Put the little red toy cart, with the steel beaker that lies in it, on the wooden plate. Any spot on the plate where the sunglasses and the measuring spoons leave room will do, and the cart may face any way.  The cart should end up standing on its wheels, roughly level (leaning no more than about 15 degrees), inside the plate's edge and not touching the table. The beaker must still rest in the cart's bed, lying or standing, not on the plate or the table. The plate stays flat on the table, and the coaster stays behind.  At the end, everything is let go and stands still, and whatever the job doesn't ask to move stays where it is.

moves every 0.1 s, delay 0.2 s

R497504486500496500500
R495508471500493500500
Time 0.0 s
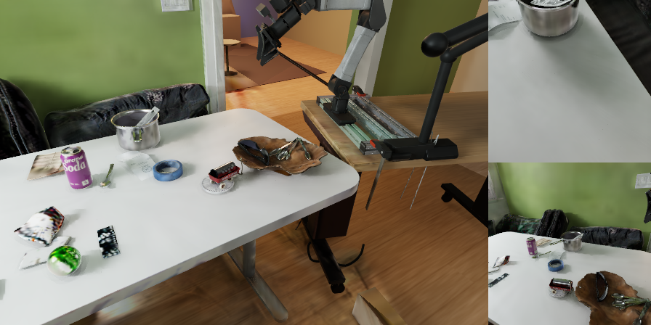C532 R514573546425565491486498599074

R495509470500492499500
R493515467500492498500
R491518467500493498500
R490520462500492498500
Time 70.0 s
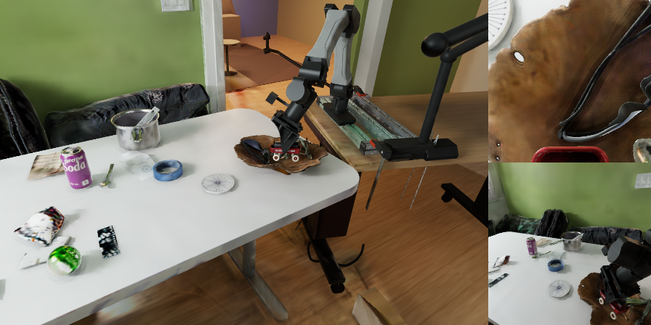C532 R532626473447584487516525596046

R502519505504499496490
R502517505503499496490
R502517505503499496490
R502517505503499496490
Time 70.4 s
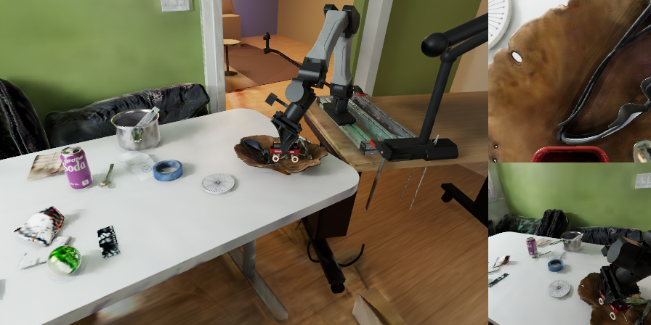C532 R532627473447584488516524596046

R502515505503500497490
R502509503
R502504501
hold
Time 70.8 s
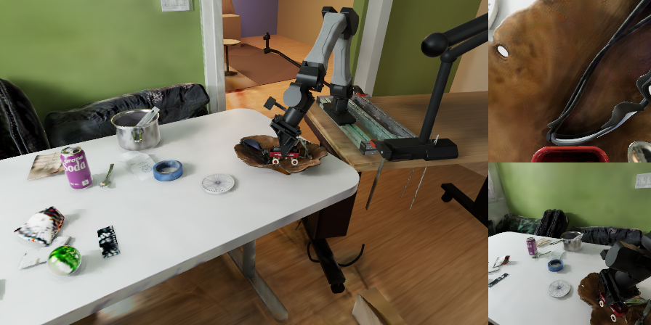C532 R533631474450586490516521596046

hold
R500502500
R500503499
R500503499
R500503499
R500503499
R500503499
R500503499
R500503499
R501503499
R501502500
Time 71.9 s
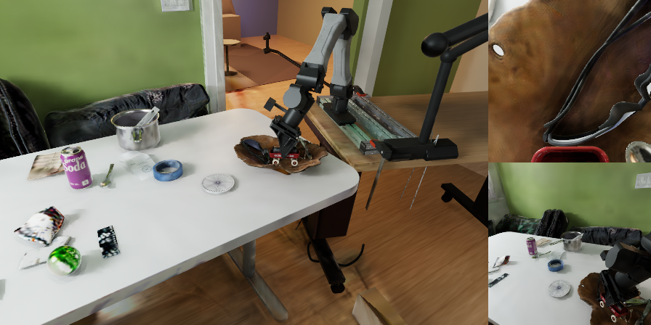C532 R532631474449585490517521596046

R502502500
R502502501
R502502501
R502502501500500499528
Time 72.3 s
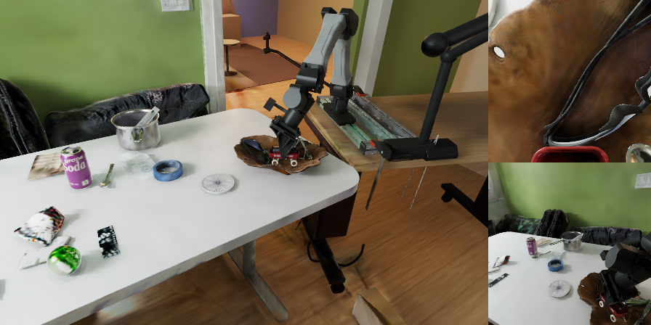C532 R532632474448585490517522596046

R502502501501500499528
R502502501500499499527
R500498501500500500508
R499494501
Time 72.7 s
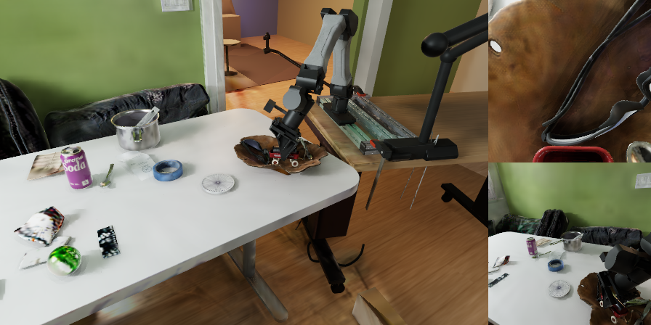C532 R533634474450586490516521596075

R499494500
R499494500
R499489501
R500485501
R500477501
R500469500
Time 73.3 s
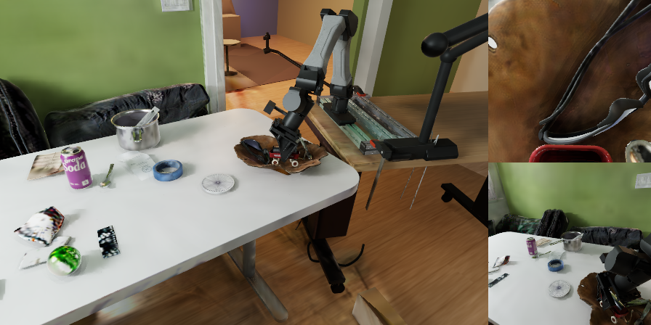C532 R533633474451586490516520596074

R499460499
R497453497
R500450496
R503451496500500501500
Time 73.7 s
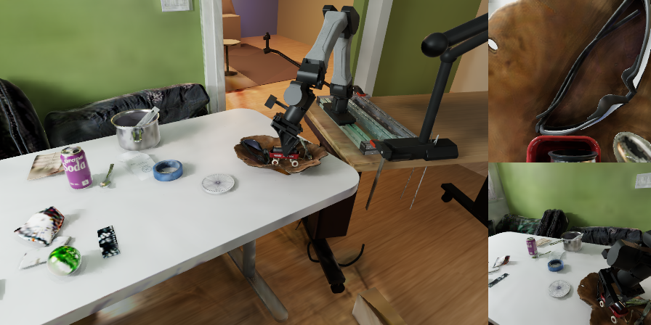C532 R534628476451587491517519597074

R510458497502501500500
R515464497504501500500
R521471497506501499500
R523475498508502499500
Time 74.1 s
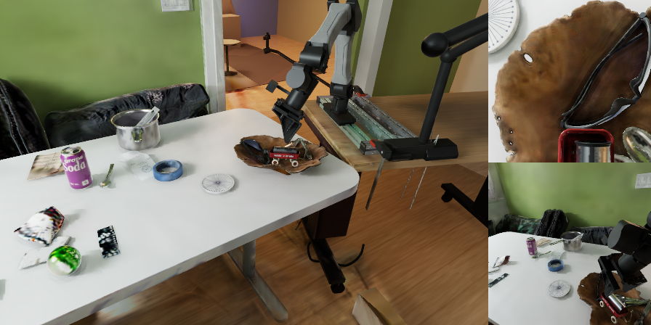C532 R536615473451587490516520597074

R523478497508503500500
R524484497509504500500
R525491498511504499500
R522496499511504499500
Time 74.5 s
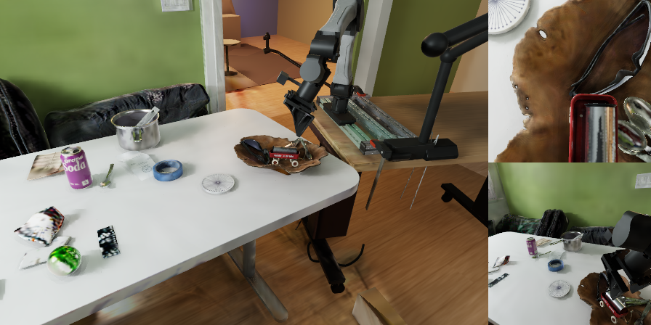C532 R544607470452588494515515598074

R514498501510504500500
R511497503508504501500
R508496501507504501500
R508495499506504501500
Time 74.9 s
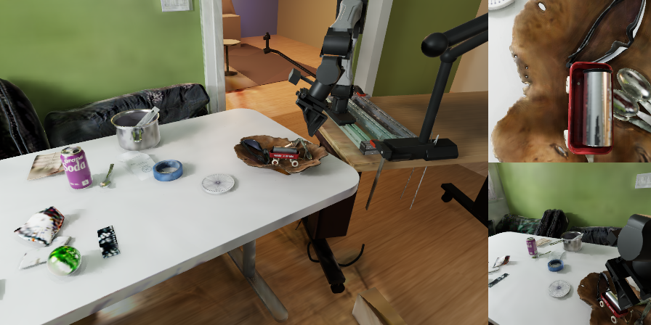C532 R552606468455589501516506599074

R507496497505503501500
R506497498505502502500
R505497499504502502500
R504497498504502502500
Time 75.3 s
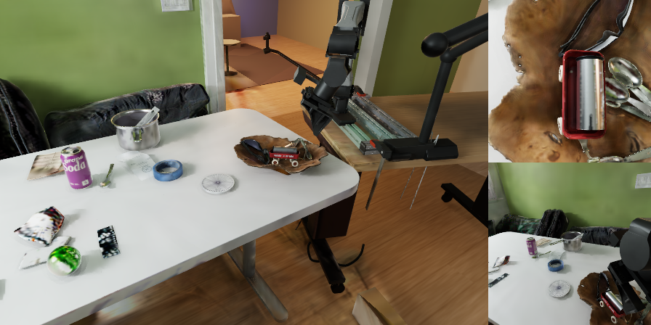C532 R555605468456589506517503598074

R504497497504502502500
R501497496503502502500
R499498498502501502500
R497498499
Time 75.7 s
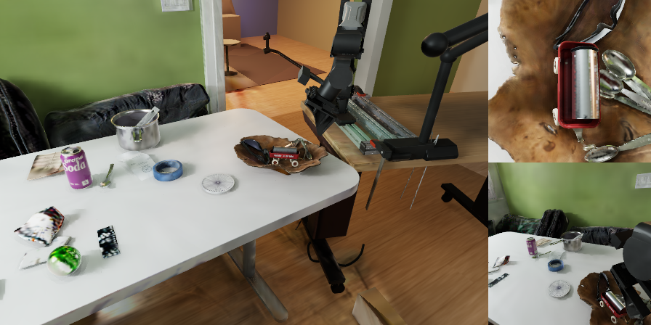C532 R558604467456589509518499598074

R496499499
R496499498
R496499497
R496499497
